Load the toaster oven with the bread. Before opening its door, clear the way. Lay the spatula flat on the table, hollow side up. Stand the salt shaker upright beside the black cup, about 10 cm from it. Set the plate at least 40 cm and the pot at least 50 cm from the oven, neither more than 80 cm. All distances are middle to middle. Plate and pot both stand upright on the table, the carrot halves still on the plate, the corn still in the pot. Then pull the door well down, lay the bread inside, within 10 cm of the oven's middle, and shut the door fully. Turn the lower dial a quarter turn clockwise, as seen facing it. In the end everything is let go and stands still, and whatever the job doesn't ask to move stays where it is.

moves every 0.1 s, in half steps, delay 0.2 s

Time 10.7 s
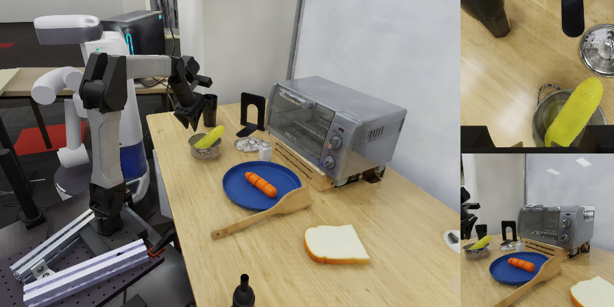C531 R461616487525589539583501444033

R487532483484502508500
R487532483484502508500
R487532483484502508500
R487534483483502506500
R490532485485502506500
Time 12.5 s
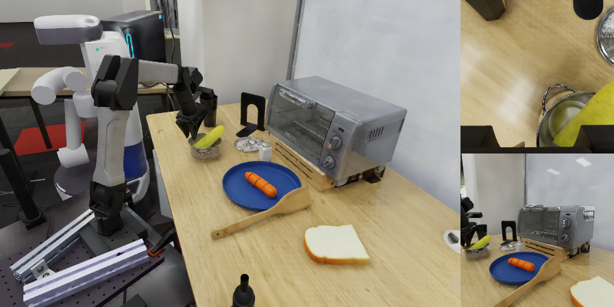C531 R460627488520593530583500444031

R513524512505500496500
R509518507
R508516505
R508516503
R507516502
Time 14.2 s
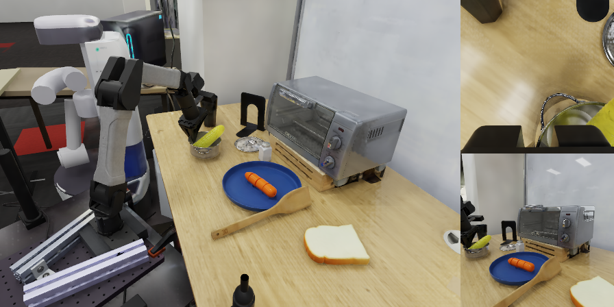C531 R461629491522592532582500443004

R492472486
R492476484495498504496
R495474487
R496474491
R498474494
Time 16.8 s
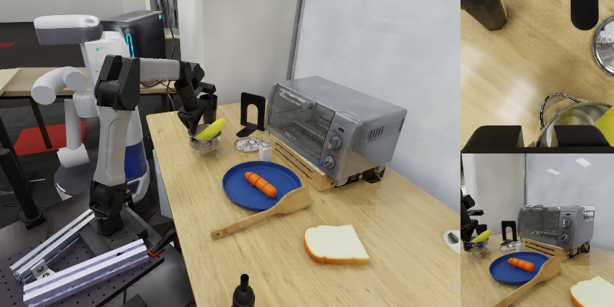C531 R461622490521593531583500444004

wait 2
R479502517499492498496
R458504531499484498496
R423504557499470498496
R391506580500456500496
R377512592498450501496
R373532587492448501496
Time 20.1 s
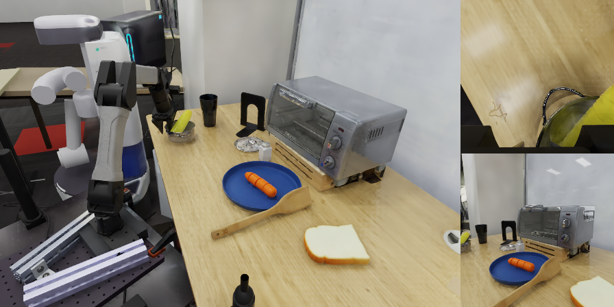C531 R431633513507592538599500483032

R499492498
R499492498
R499492498
R499492498
R499492498
R499492498
R499492498
R500492500
R500492500
R501492502
R501492502
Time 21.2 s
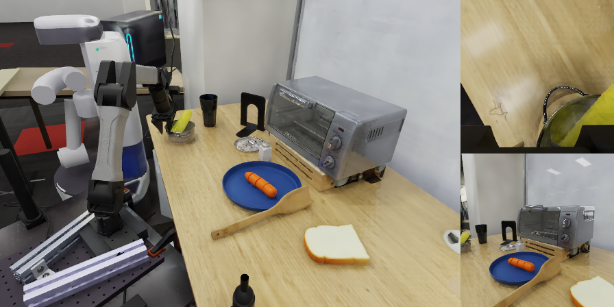C531 R431633512506593537599500483032

R501492502
R501492502
R501492502
R501466502
R501440502
R501394502
R501364504
R527378481506508498500
R554412456502516495500
R595482423497530493505
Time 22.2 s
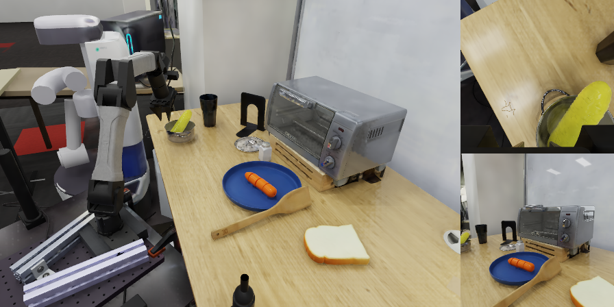C531 R431615515507590543599500483032

R636514412505542490505
R663528412513550484507
R675522436528552477500
R674512462537550473506
R672508469540548470500
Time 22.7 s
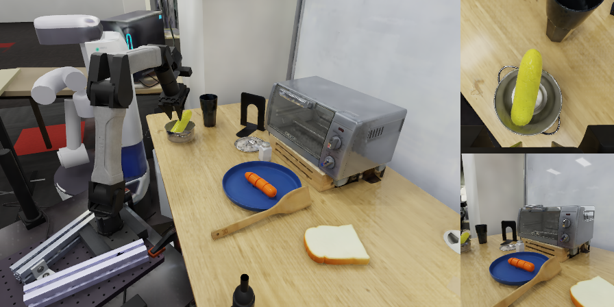C531 R448612497517590539594497465038

R673506466540548470506
R674506462540548470500
R675506455538548471506
R675504453537548469500
R673502449537548469506
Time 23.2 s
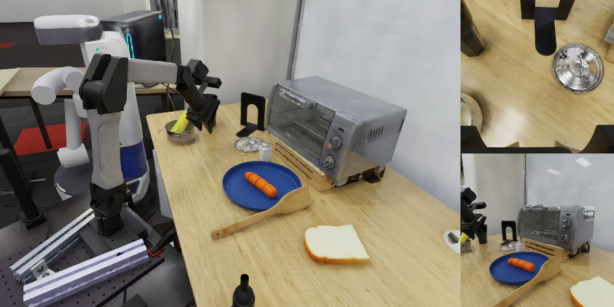C531 R477617483541580544578494438045

R670502446535548469500
R656500449534544470505
R643504454529540474500
R610514469522532479500
R583528477515524488500
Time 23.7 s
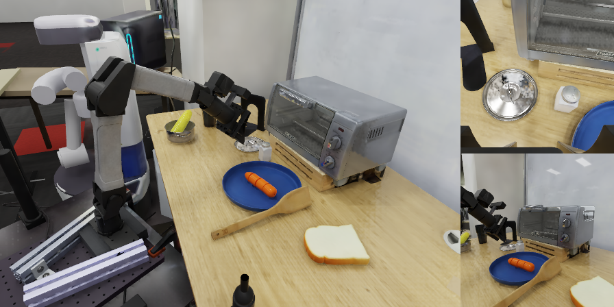C531 R506618471564565542557497418052

R553538486509516495500
R532540490504512499500
R524540491500510500500
R520540490500508500500
R519542488499508503500
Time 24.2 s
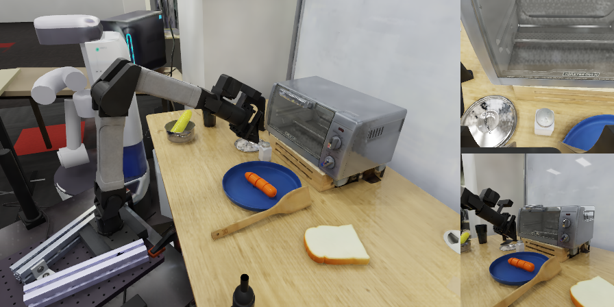C531 R517616468573556541549500413052

R517544489499508503500
R515540488497508503500
R510526488499506503500
R507506495
R506492500
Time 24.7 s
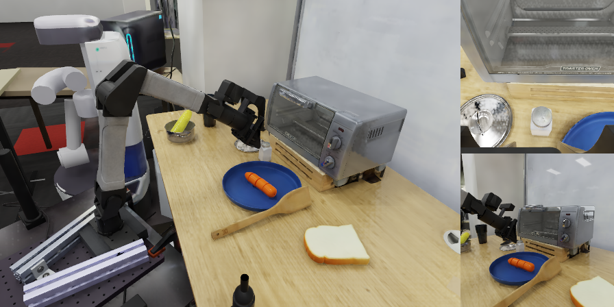C531 R518621467573557538546500411052

R503492503
R501494502
R498496501
hold
hold
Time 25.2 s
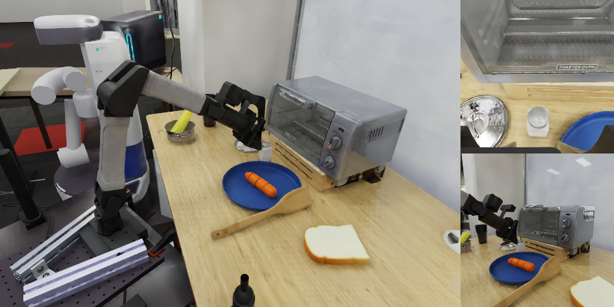C531 R519621467574556537545501411052

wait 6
R515510507500502500500
R531522514500504500500
R546532521
R559536525499506498500
R558524523500506496500
R555510522503504492500
R543494518505504492500
R533488513505504492500
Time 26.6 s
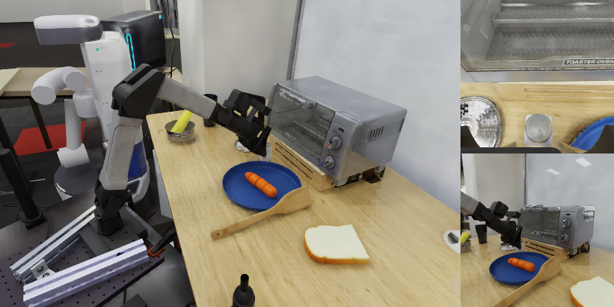C531 R524630470572560535544500410052

R525486510503502492500
R523488509504502494500
R521490509504502494500
R521490509502502495500
R517492506502502495460
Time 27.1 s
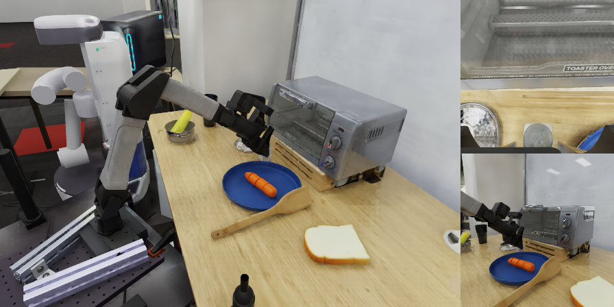C531 R527630470573559535543500410052

R511496502501502497460
R504500499499502498461
R502502499500500500471
R500502500500500500472
R500502500500500500472
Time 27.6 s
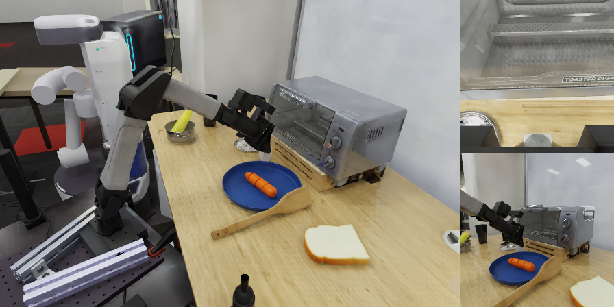C531 R529629471575556535542501409030

R500484500
R500466500
R497444499
R494430496
R486434490
R482438487496500506490
R479452484496500506490
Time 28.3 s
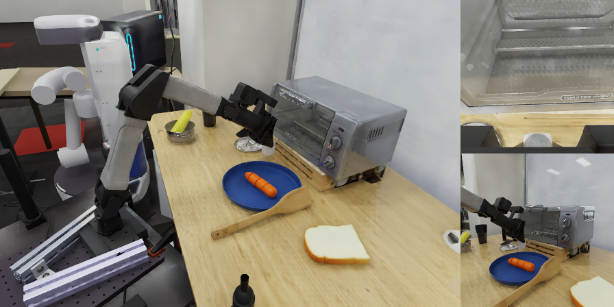C531 R531622473576554536542501409030

R477462485
R479468484
R480468486
R482466487
R485462489
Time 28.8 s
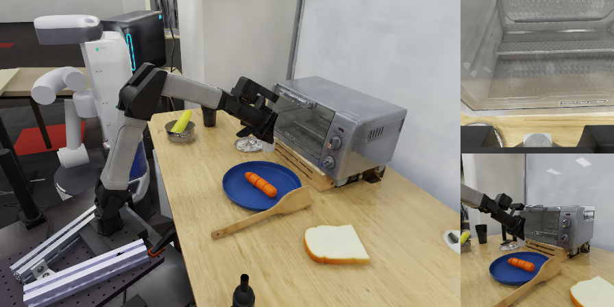C531 R531620473575557535542500409030

R488462492
R492464495
R497478499
R500496500
R500508500
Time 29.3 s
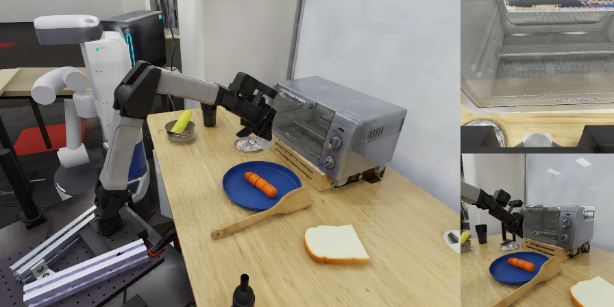C531 R529615471575557535542500409030

R500512500
R500510500
R501510502
R501510502
R501508502
R501508502
R501508502
R500508500
R501508502
R501508502
R501508502
R501508502
R501508502
R500508500
R485504523500494500490
R469500542500490500490
R437492582500480500490
R408484618500472500490
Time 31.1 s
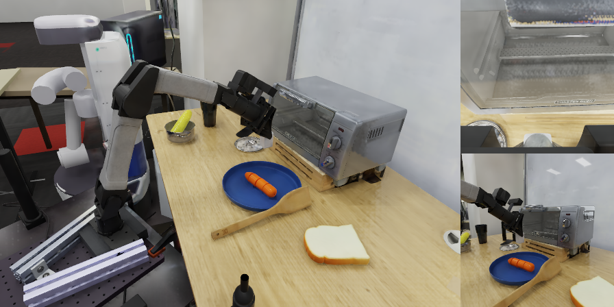C531 R529614471575556535542500409030

R388480643501464502490
R383478647501464502490
R395486634501468502490
R402506621499472503490
R405528611495472504490
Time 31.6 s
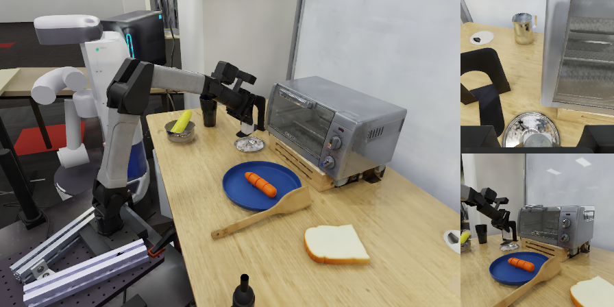C531 R511610495567555550559501419030

R405540609493472505490
R415542597495476504490
R428538581496480501490
R452540553498486501490
R475542535500492500490
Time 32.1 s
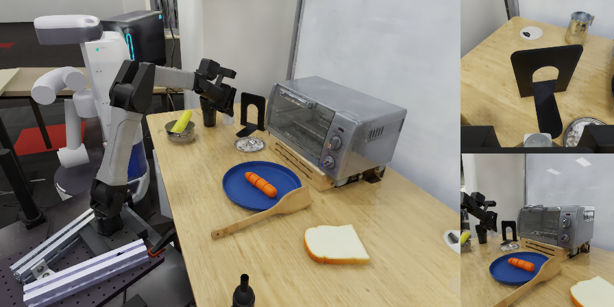C531 R494615518556556561573501432030

R490546523
R494552519
R494558513
R493564509
R492550507
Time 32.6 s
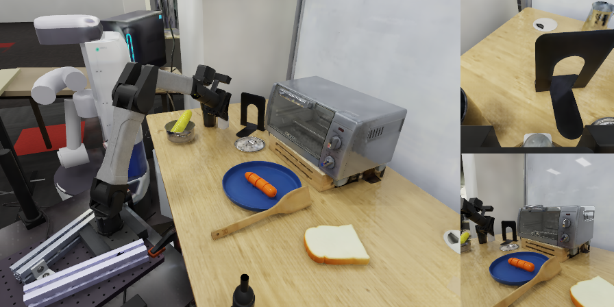C531 R490622522554557562576500435030

R492532507
R492516507
R492512507
R491514505502498499519
R491514504500498500519
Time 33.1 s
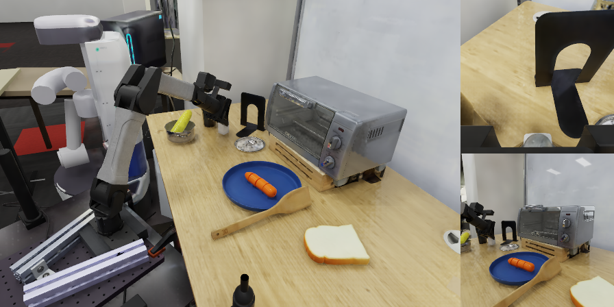C531 R490627523554557562576500435030

R491510504500498500519
R491506504
R492508501
R495506498
R499506496
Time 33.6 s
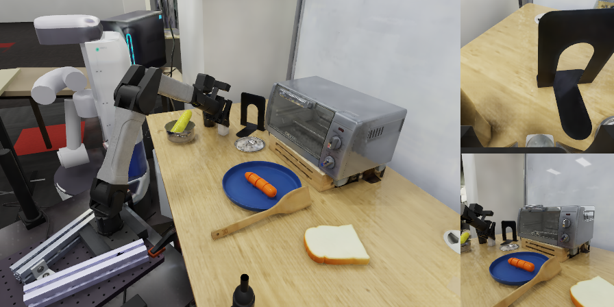C531 R489628524554555564576501435048

R500506496
R500504496
R501504497
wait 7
R490482485
R479462472
R464428456
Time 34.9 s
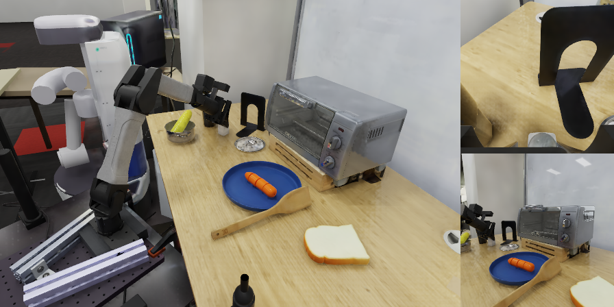C531 R489629524553556564576501435048

R453382445
R457328437507502497500
R464302433509502496500
R505336395497508508500
R542384362482512520500
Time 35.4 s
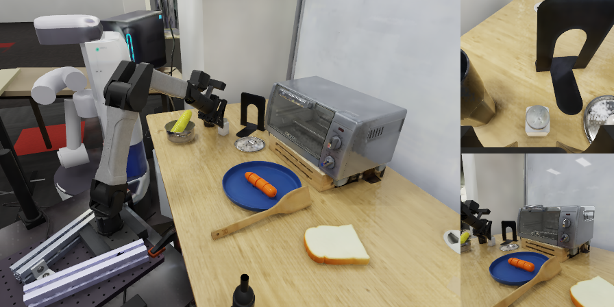C531 R483622515552560561576500435048

R572426334472516528500
R579450309465516532500
R556466303465512532500
R532474314467506532500
R509494317469504527495
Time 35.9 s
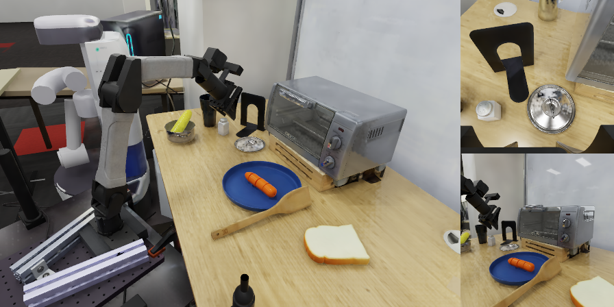C531 R498605488554571545565499424048

R499500316472504521495
R492504315477504513493
R487502313479504506500
R488496316483504500493
R497490324483504496500
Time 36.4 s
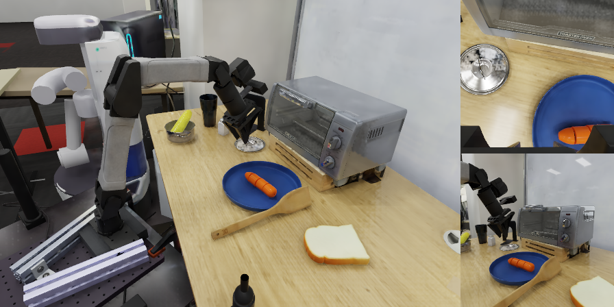C531 R506611451545587521556492417039

R504492325485504493495
R511496327484504491500
R516498333482502487495
R525498341484502485500
R535502384487496482500
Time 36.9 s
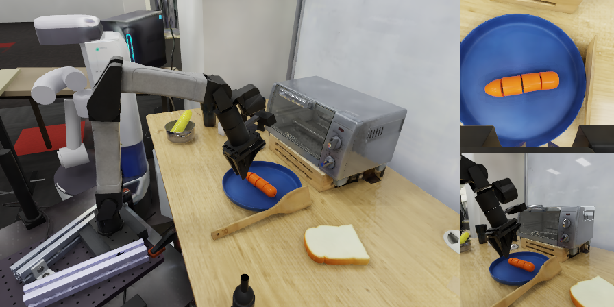C531 R504619413539592504547484413029

R547508420490494480500
R548510463494490479500
R547514484495490482500
R538508494497492486500
R528500494498494490500
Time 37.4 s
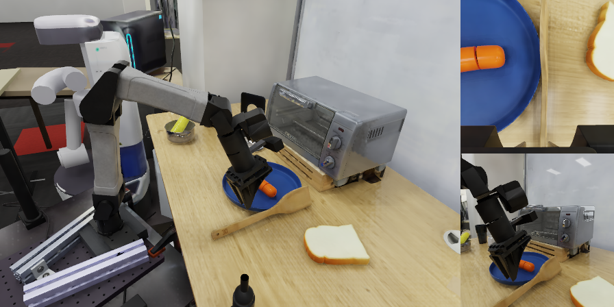C531 R507625393541591496544477413028

R521490494498496490500
R517486494500496489500
R515488494499498492500
R513488495499498492500
R511488496500498494500
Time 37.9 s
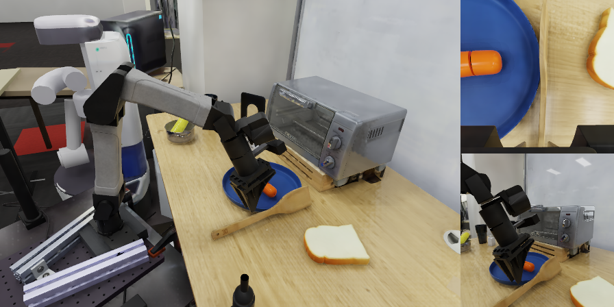C531 R510627393542590496545475414028

R507490495
R505490496
R502492499
R501492504
R501492504
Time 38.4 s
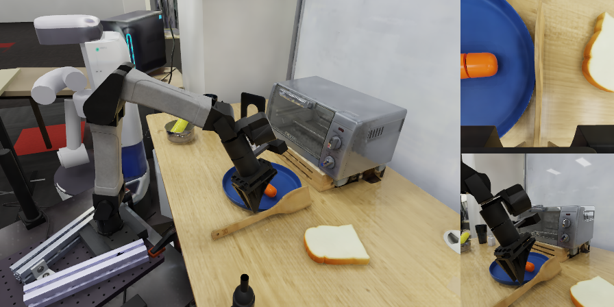C531 R511627392544590496545474415028

R501492504
R501492504
R501494502
R501494502
R501494502
R501494502
R501494502
R501494502
R501494502
R501494502
R501496502
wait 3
R503514497500504500500
R506530493500506500500
R512546493500506500500
R512562493501506502500
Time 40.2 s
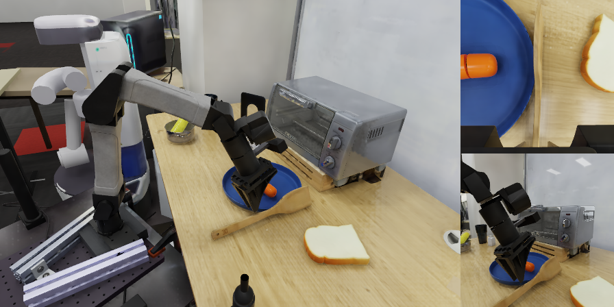C531 R512626392545589496545473415028

R510568492502506506500
R508570493501506508500
R503564492502506510500
R495558493500506511500
R491550493500506511500
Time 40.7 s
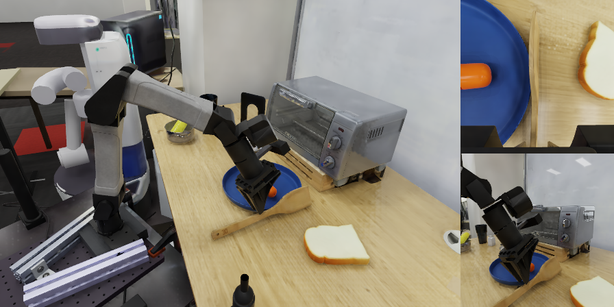C531 R515629392549587496543472414028

R488550492500504511500
R488550492501504513500
R488548492501504513500
R488542492500504511473
R490528495501504508473
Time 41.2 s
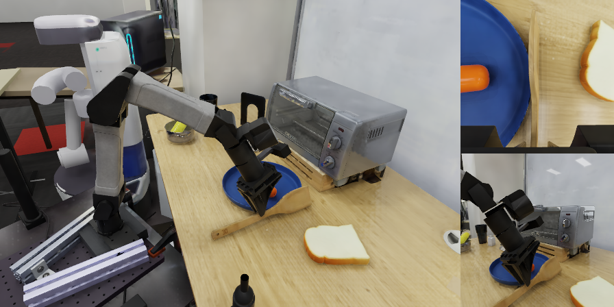C531 R516631392549587496542472414028

R497510497499502503487
R498504501501500502494
R498504501501500502494
R498504501501500502494
R499486498
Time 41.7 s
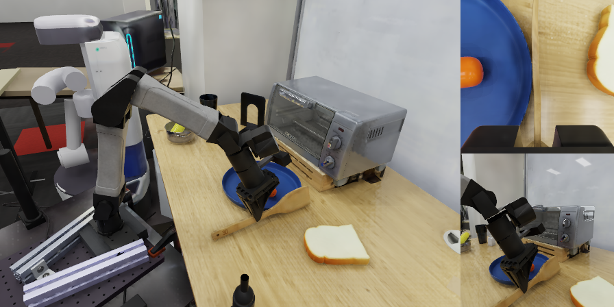C531 R515635391546589495542474413006

R500466496
R502440493
R503416490
R505408492
R502414493
R492438497
R489454498
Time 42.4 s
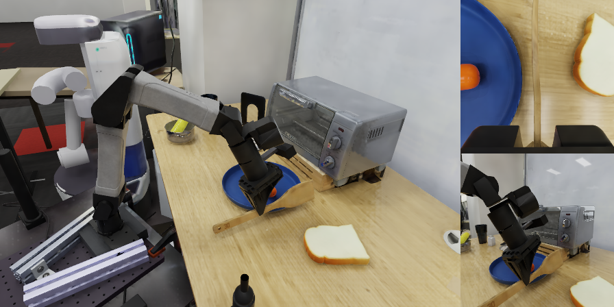C531 R516627389546589494541474412006

R489464500
R496464500
R500462500
R502462499500496494494
R504464500500496494494
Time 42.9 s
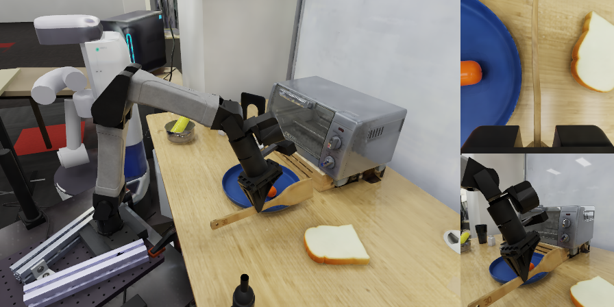C531 R515625389543590494541475412006

R503470501500496494494
R503476501500498494494
R501482502
R501486502
R501492502
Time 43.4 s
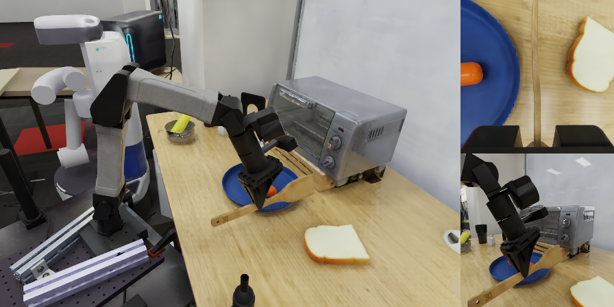C531 R515622389544590494541474413006

hold
hold
hold
R512504474493500498494
R525504448485500495494
R548506401472502487494
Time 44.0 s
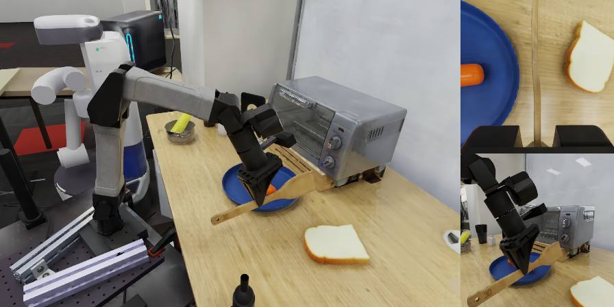C531 R515620389545589494541473413006

R570508364461504483494
R589512340453504477494
R598520330447504478494
R599524328444502476494
R601518327442502477494
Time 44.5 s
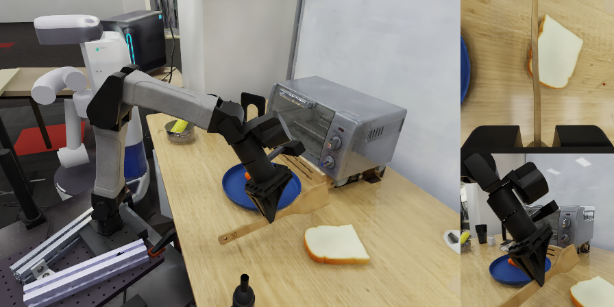C531 R522619370552584482538459417006

R603510326441502473494
R605506325441504473494
R592506343445504474494
R582510362451504478494
R560524404463504482494
